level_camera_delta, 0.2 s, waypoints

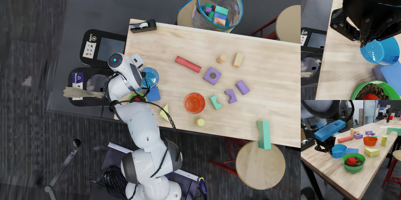R -71 1369 239, 24 97 -4, 96 -24 -15, 2. Camera 1412, 0 100 8, 100 0 0

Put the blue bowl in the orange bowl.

R500497500500500500498
